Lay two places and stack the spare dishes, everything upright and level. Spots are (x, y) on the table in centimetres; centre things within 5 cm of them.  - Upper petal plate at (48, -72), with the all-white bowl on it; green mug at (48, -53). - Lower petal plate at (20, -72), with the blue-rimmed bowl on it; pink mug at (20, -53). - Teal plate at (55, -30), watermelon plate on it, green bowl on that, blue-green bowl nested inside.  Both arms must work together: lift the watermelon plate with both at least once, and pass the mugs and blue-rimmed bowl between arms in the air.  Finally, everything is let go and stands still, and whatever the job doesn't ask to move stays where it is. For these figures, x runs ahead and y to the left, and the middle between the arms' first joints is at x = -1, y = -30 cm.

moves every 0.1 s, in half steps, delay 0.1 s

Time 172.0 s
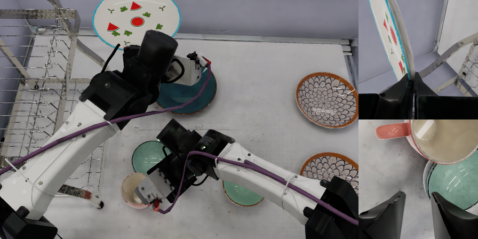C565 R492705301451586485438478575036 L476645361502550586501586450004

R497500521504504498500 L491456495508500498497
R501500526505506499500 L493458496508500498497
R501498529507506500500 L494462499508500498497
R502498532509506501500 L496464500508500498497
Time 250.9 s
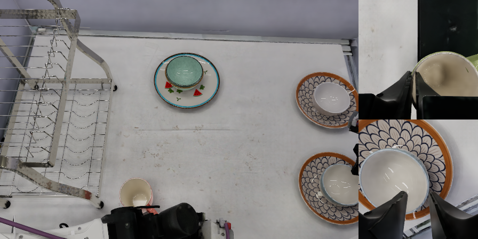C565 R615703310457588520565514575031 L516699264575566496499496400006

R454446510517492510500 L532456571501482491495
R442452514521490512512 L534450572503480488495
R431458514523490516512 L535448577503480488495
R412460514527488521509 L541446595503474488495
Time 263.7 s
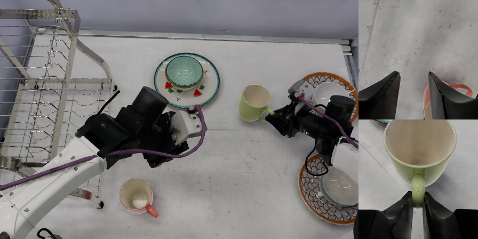C565 R565706350433538564571508570013 L493685313556581520532501405040

R536494564519518493490 L415554444486518524500
R532492555520516494490 L423552446484518523500
R530494551519514493490 L423552446484516523500
R529496545519514493490 L428550449482514522500
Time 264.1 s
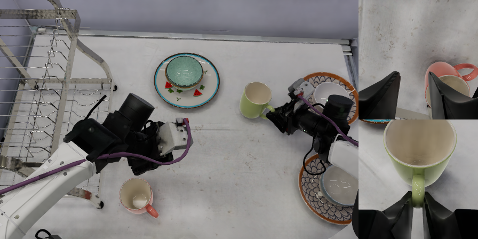C565 R566709354436537567574507567013 L485689309552584514525501403040

R527498540516512493490 L435546449483512520500
R525496536516512493490 L443540451485510517500
R524498533513512494490 L446538454485508517500
R522500530511510493490 L450536456483506516500
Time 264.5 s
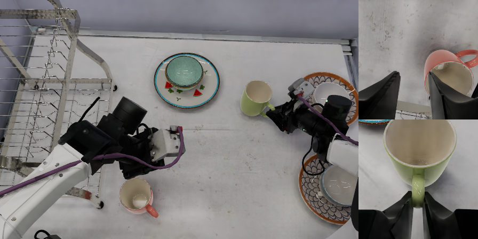C565 R567710356436535569575506566013 L480691307549587511520501402040

R521502527511510493490 L450536458483506516500
R521504527511510493490 L450538458483506516500
R522504525511510493490 L450538456483504516500
R522502525511510493490 L456534457485504514500
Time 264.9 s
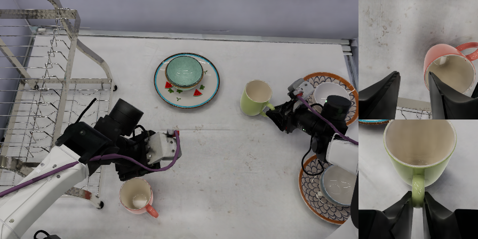C565 R567711356436535569575505566013 L478693306547588509517501401040

R522500522509510494490 L461530460483502513500
R522500522509510494490 L463528464484502511500
R520500521509510494490 L465528465484500511500
R520500521509510494490 L466528463484500511500
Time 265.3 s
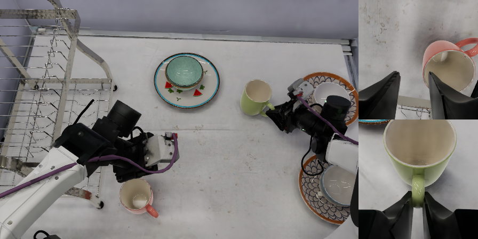C565 R567711357437535569575505566013 L476693305547588509516501401040

R519500519509510494490 L468528464484500511500
R517500515506508494490 L471524466486500512500
R511498509504506498490 L479516476490500508500
R504498505 L489506487495500504500
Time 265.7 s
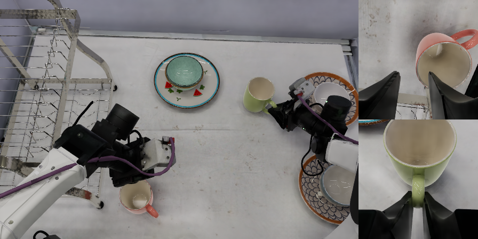C565 R570711359440534573577501563013 L473696302544590504516497401040

L494502494
hold
R497500498
R495500497 L501500505
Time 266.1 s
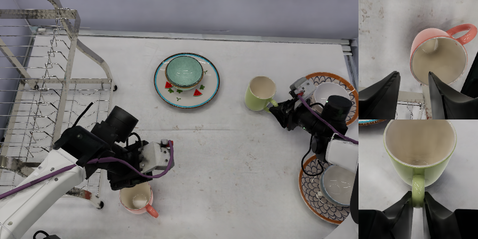C565 R570711360441534574578500562013 L472696300542591502516495401040

R497500498 L501500505
R497500498 L501500505
R497500498 L502500504
L502500504
L502500504
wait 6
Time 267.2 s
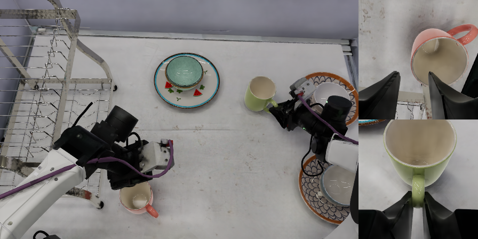C565 R570711359441534574578500562013 L472696301543590503516495401040

hold
hold
L500506500499502502490
L502514501499504502490
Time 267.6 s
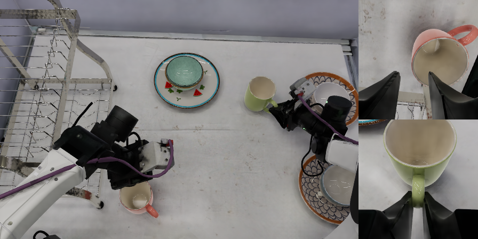C565 R570711359441534573578500562013 L472696301543590503516496401039

L502528501499506502492
L502542501499508502500
L501550498497506501500
L503550499
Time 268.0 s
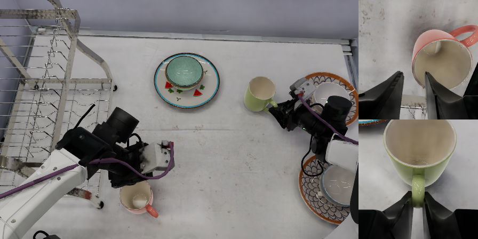C565 R570711359441534573578500563013 L472699301542591502514496401031

R500502500 L504538500
R500506500 L506530501
R502506501501500498531 L506518501
R503504502501502498531 L506512501
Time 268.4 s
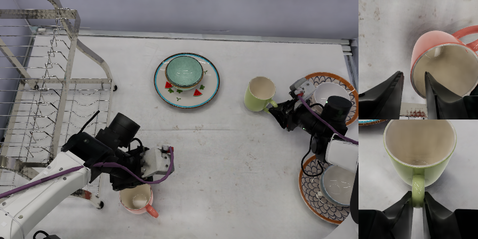C565 R570711359441533573578500563014 L472705301542591502514496401031

R504506500500502500528 L503508499
R505516496494504499500 L502508497
R509512489491504499500 L500508496
R514510480488504500500 L501508494
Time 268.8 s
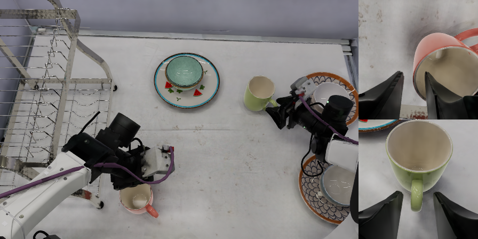C565 R570709361440529574577496564043 L472705301543590503513497401031

R522498467488504500500 L501508494497502501482
R534484455488504500500 L500504496497502501482
R531466437489502498500 L502502497498502499475
R524452430490496497500 L503500499500502500486
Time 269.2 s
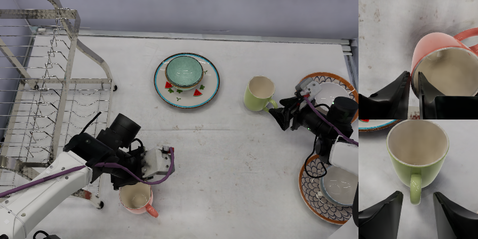C565 R573706358440529575578497563043 L472706301542591501513496401011

R498454422487488494500 L501490498500502500493
R479462419485480493500 L499482497
R471480424483480494500 L501476498
R462488423480476495500 L509462501499496502500
